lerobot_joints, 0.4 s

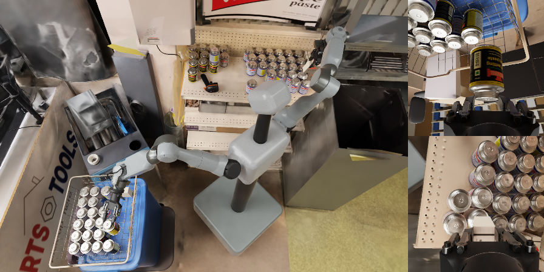R joints -47 -79 -34 87 76 25 -74, 178 -642 217, 28 -12 -95, 77 -57 30, 39. L joints 100 51 5 -79 -23 24 56, 219 844 9, -46 75 -48, -88 -46 11, 45. Camera -381 694 1503, 39 -33 -86, -65 -76 0
{"right_j1.pos": -46.7, "right_j2.pos": -79.1, "right_j3.pos": -34.0, "right_j4.pos": 86.9, "right_j5.pos": 75.9, "right_j6.pos": 25.4, "right_j7.pos": -74.4, "right_grip.pos": 43, "left_j1.pos": 100.1, "left_j2.pos": 51.4, "left_j3.pos": 5.0, "left_j4.pos": -79.0, "left_j5.pos": -22.7, "left_j6.pos": 23.8, "left_j7.pos": 55.9, "left_grip.pos": 50}

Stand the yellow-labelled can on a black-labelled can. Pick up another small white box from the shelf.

{"right_j1.pos": -38.9, "right_j2.pos": -79.9, "right_j3.pos": -28.1, "right_j4.pos": 91.8, "right_j5.pos": 77.9, "right_j6.pos": 25.7, "right_j7.pos": -75.1, "right_grip.pos": 0, "left_j1.pos": 93.0, "left_j2.pos": 58.0, "left_j3.pos": 4.8, "left_j4.pos": -92.8, "left_j5.pos": -20.0, "left_j6.pos": 27.6, "left_j7.pos": 50.6, "left_grip.pos": 0}
